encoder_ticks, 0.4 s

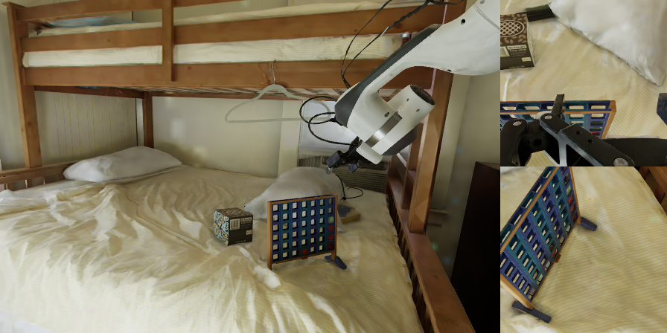R joints 44 9 -55 -129 70 183 123, 625 -227 425, 68 -27 -69, -36 -93 1, 88. Camera 193 593 609, 70 -68 -20, -69 -72 4
2545,2151,1422,578,2840,4134,3447,88

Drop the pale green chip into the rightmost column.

2544,2146,1424,576,2836,4136,3449,88
